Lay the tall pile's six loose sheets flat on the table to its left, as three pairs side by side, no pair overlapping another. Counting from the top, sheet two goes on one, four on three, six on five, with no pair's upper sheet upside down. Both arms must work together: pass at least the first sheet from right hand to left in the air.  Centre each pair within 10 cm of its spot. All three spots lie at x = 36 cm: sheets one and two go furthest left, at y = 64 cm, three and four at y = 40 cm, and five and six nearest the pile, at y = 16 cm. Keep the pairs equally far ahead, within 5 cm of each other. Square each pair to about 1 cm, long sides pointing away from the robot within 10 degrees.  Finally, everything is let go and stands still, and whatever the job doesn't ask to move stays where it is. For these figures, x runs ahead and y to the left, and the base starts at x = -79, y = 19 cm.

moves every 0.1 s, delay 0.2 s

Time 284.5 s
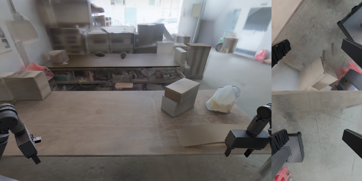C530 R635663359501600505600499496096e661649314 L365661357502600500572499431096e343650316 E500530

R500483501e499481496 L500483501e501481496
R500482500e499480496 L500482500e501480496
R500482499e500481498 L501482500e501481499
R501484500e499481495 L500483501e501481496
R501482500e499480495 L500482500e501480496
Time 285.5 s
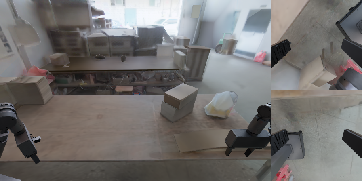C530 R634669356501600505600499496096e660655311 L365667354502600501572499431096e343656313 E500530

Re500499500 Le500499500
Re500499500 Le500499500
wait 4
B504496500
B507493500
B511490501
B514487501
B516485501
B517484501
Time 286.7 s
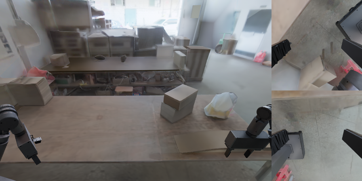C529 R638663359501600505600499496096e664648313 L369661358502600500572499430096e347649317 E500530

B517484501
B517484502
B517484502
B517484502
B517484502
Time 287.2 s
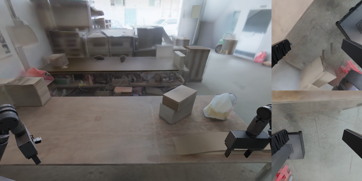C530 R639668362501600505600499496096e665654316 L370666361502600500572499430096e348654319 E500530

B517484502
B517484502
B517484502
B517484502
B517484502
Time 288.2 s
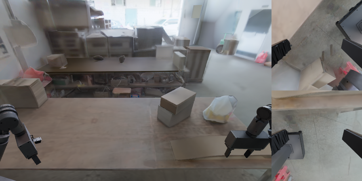C530 R635665357501600505600499496096e661651311 L366663355502600500572499431096e344652313 E500530

B517484502
B517484502
B517484502
B517484502
B517484502
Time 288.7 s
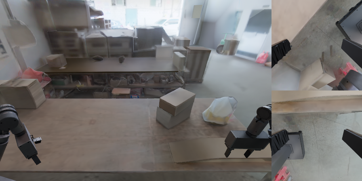C530 R640668362501600505600499496096e665653316 L371666361502600500572499430096e348654319 E500530

B517484502
B517484503
B517484503
B517484502
B517484502
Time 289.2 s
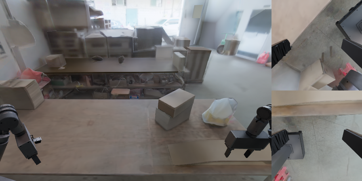C530 R636668357501600505600499496096e662653311 L367666356502600500572499430096e345654315 E500530

B517484502
B517483502
B517483502
B517483502
B517484502
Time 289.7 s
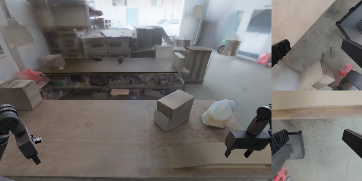C530 R636666358501600505600499496096e662652311 L367664358502600500571499430096e345652316 E500530

B517484502
B517484502
B517484502
B517484502
B517484502
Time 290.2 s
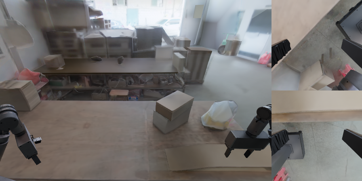C530 R636663358501600505600499495096e662649312 L367661359502600500571499430096e345650318 E500530

B517484502
B516484502
B516484502
B516484502
B517484503
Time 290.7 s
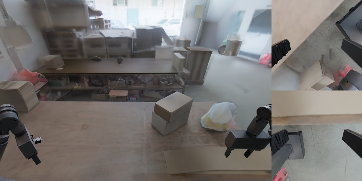C530 R635665356501600505600499497096e661651310 L366663352502600500572499431096e344651311 E500530

B517484503
B517484502
B517484502
B517484502
B517484502
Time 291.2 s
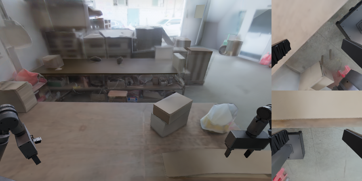C530 R638665359501600505600499496096e664651313 L369664357502600500572499430096e347652316 E500530

B517484502
B517484502
B517484502
B517484502
B517484502
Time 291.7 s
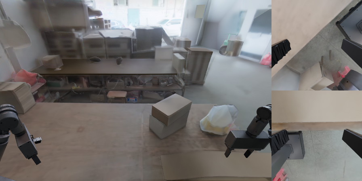C530 R636664360501600505600499496096e662649314 L367662359502600500572499430096e345650317 E500530

B517484503
B517484502
B517484502
B517484502
B517484502
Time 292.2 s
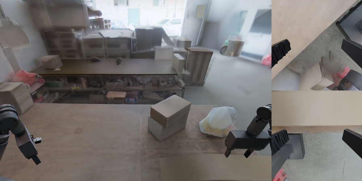C530 R638665359501600505600499496096e664651313 L369663356502600500572499431096e347651314 E500530

B517484503
B517484503
B517483502
B517483502
B517483502
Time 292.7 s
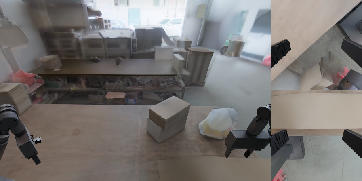C530 R640668358501600505600499497096e666654312 L371666355502600500572499431096e349654313 E500530

B517484502
B517484502
B516484502
B516484502
B516484502
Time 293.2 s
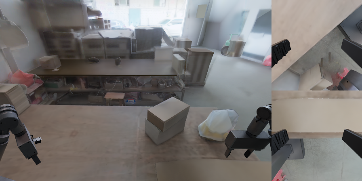C530 R637659359501600505600499496096e663645313 L368657358502600500572499430096e346646316 E500530

B517484502
B517484502
B517484502
B517484502
B517484502
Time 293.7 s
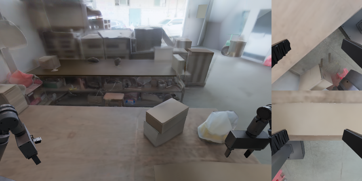C530 R636665362501600505600499497096e663650316 L367663357502600500573499431096e346651315 E500530

B517484502
B517484503
B517484503
B517484502
B517484502
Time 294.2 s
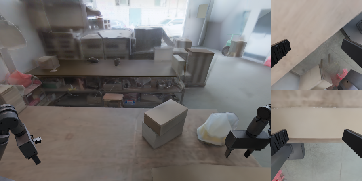C529 R641662362501600505600499497096e668647316 L372660358502600500572499431096e351648317 E500530

B517483502
B517483502
B517483502
B517484502
B517484502
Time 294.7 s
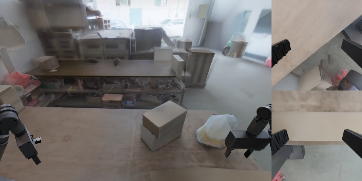C530 R634664359501600505600499496096e660650313 L365662357502600500572499430096e343650316 E500530

B517484502
B517484502
B517484502
B516484503
B516484502
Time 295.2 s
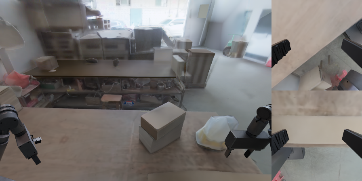C529 R637665362501600505600499497096e663650316 L368663359502600500572499431096e346651317 E500530

B516484502
B517484502
B517484502
B517484502
B517484502
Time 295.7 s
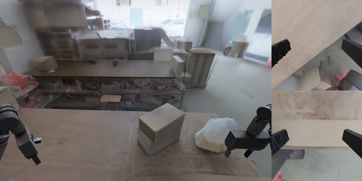C530 R637663362501600505600499498096e663649316 L368662356502600500573499431096e346650314 E500530

B517484502
B517483502
B513487502
B510490502
B506494501
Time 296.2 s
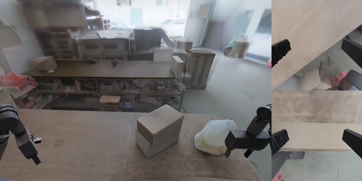C530 R638668357501600505600499497096e664654310 L369666354502600500572499431096e347654312 E500530

B504496501
hold
hold
E542608
E542608
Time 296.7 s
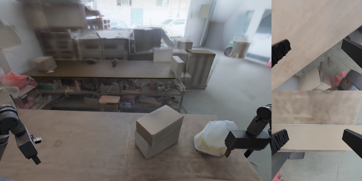C531 R636669357501600505600499497096e663654311 L367667354502600500572499431096e345655312 E502534

E515561
E501514
hold
hold
R500498503501498499500 L505501499500499499500
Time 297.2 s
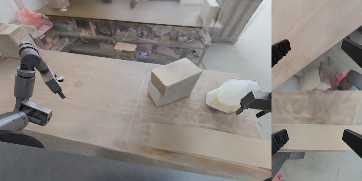C551 R650662334502600505598499481096e669647284 L384660374502600500560499420096e356649336 E508552

R501497505502496499500 L510501497499498497500
R503495510503493498500 L519502495498496494500
R504493514504491496500 L528504494498495492500e500503496
R504490519506487495500e518485505 L539505491498493489500e501505493
R505488524507483494500e521483504 L543505490497491487500
R507487527508481492500 L553504490496490485488
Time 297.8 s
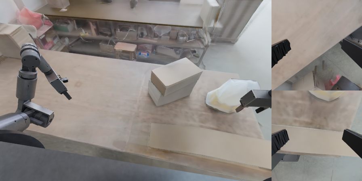C551 R651659341506599513600495498096e672644286 L397662371516599498567488427096e361651333 E508552

R505487530509480492500 L559503489496489483488
R503488532509480493500 L560500491496489482492e526515480
R501489532509479493500 L559499493496489483494e526514479
R499491532509479492500 L559497495496489483493
R498492532509480492500 L560494496496488482494
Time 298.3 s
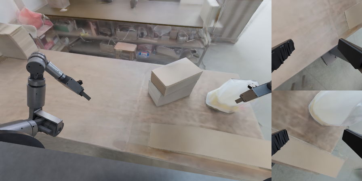C551 R653652358511594534591477534096e679638288 L429663366547588498572460444080e375659324 E508552

R496493532509480492500 L559492499496488481493
R495494532509479492500 L558491501495488481494
R493496532509479493500 L556489503495488481493
R492498531509480493500 L555487504495488481494
R490500530508480492500 L552486506495487481492
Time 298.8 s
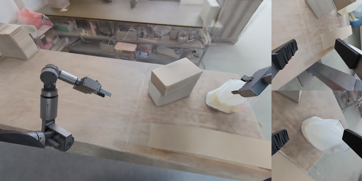C551 R650649377506584554565455561096e683636286 L462658367576565507563430465066e393666307 E508552

R489501530508479492500 L550485508495487480494e537501460
R487503529509479493500 L547486509495488481493
R486505528509480493500 L544485511495488481494
R485508527508480492500 L539486512495487480492
R485510526508480492500 L536487512495487480494e509498468
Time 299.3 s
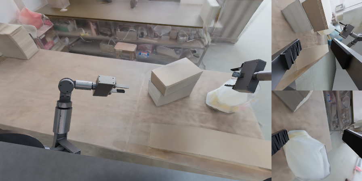C551 R643649394492572569529436571096e684636283 L489649373591533524537408485054e411666287 E508552

R484511524509479493500 L531489511495489483494e499500477
R483513523509479493500 L525493510496490485495
R484515521508482493500 L520493509497492487495
R485514519507483494500 L515495507497494490500e498500492
R488512514505486495500 L510496505498496493500e487504499
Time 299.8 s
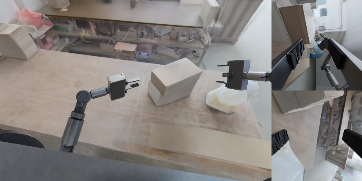C551 R634656408474562574491422562096e683638283 L505643380590506543507400498042e418665273 E508552

R490510511504490496500 L506500501499498497500
R493506508503493498500 L502499501
R496504505502495499500 Le482506507
R498502502 Le482506508
L500502499
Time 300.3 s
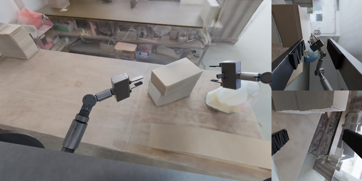C551 R629661414464558572474419552096e681639285 L508641382588500547499400500041e417665272 E508552

hold
hold
hold
hold
hold
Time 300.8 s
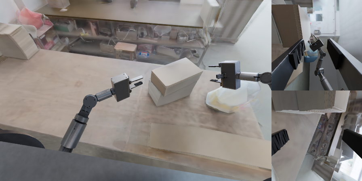C551 R629661414463558572474419552096e680639285 L508641382588500547500400500041e413666273 E508552

hold
R498501501
R495503502
R491506504
R488509506500501500500
R487510506
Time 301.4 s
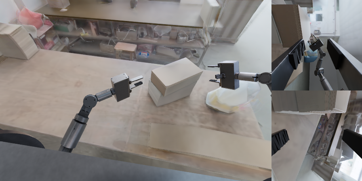C551 R627663415463558572474419552096e679640286 L508641382588500547500400500041e413666273 E508552

R487510506
R490507504
R494504502
R497501501
R499500500
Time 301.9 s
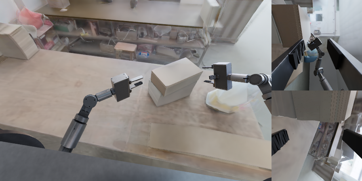C551 R621667418464558573474419552096e675642288 L508641382588500547500400500041e413666273 E508552

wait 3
R499500500
R494500498499500499500
R490500495
R486499493
R483500492
R482500491
